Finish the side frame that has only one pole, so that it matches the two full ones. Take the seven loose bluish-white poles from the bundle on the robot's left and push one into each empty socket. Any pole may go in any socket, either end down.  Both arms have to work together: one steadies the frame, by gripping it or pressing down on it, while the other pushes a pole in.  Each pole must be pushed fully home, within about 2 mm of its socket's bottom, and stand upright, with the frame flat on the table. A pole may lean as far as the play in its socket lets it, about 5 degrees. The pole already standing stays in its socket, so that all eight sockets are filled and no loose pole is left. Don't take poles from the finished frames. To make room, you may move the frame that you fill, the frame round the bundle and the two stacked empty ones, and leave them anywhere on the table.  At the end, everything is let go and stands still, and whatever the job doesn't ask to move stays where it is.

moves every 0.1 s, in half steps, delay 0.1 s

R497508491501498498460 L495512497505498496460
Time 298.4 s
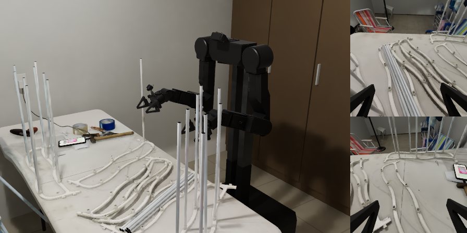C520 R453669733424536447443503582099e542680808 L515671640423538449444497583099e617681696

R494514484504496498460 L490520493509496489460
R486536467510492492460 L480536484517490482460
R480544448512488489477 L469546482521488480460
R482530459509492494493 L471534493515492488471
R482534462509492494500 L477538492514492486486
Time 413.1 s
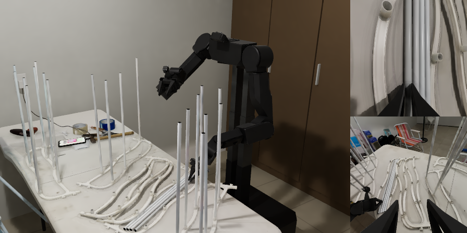C520 R484637696462545419411504545041e480651798 L517729642444580476421458544010e615676677

L477394492486506514491
L472388498484508520491
L478406500485506519491
L476410508483508522491
L469408518479510527491
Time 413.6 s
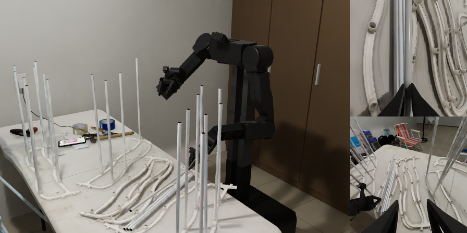C520 R484637696462545419411504545041e480651798 L515715645439574474425455548010e617676678

L471416519481510525491
L465422527480512530491
L456426533477514535491
L456432548478516536491
L454436554478516536491e502508530
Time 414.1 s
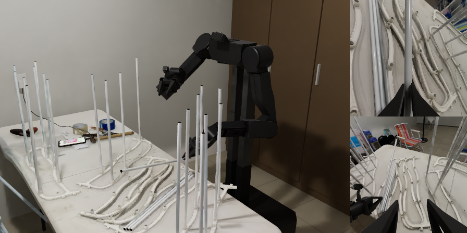C520 R484637696462545419411504545041e480651798 L510704650425558470437451560010e620677680

L457440553478514536491e500508529
L459448550481512535491
L462456549479514534491
L466464547481514533491
L468468551480514530491
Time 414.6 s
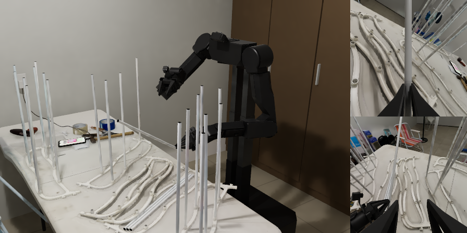C520 R484637696462545419411504545042e480651798 L500694665407525472463448577010e621678686

L467468553479514532491
L467468553481514533491
L467470553481514533491
R498500499 L465466549481516533491
L459460547479516534491
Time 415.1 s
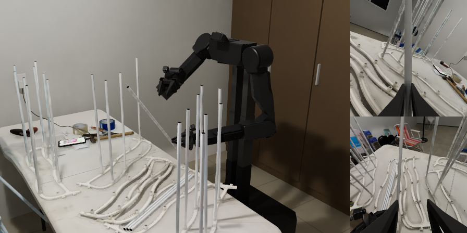C520 R484637696462545419411504545042e480651798 L496692678402500480482454587010e619679687

R491506482 L459462543478514536491
R483512467 L464472546481514533491
R482514473 L474480528487508520491
R487514469 L477480516492506516491
R488512468 L478470514488506521491
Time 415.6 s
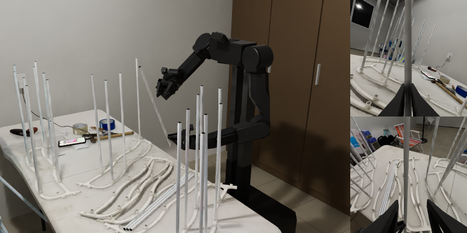C520 R482638693461545419411503545042e480650795 L491691690403475492501466594010e611679686

R485512466 L474470517489508519491
R487512472 L477470513492506516491
R488510478 L480472508492506516491
R493508481 L481470507496504514491
R493508481 L481470504494504513491
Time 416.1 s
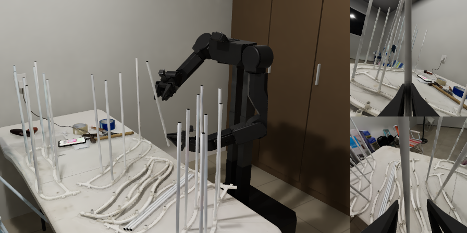C520 R479640687461545419411503545042e480650792 L489692694406467497507471596010e607679685

R493508481 L481464507493504514491
R493508481 L479468505493506514491
R495508482 L481466504493504514491
R496506488 L482468502495502511491
R498504492 L484466499498502511491
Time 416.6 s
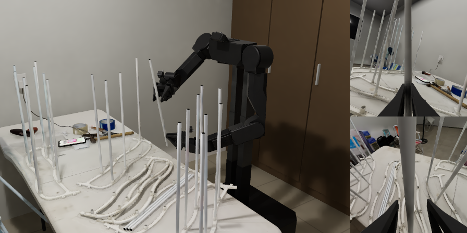C520 R478641684461545420411503545042e480650790 L488692696407463501511475596010e604679685

R501502496e508510496 L486466496499502509491
R501502496e508510496 L487466494497502508491
R499502497 L487464494496502509491
R499508497 L487462494498502511491
R501508498 L489472495497502508491
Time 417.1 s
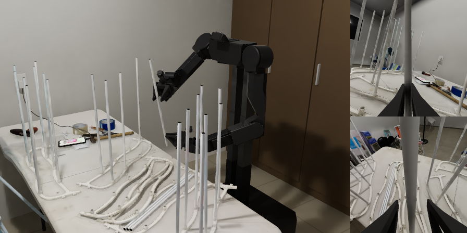C520 R478640683462544419410503544042e480650789 L487691697408462501511475596010e603679685

R501506498 L495480497
L500488500
L500494500
hold
hold
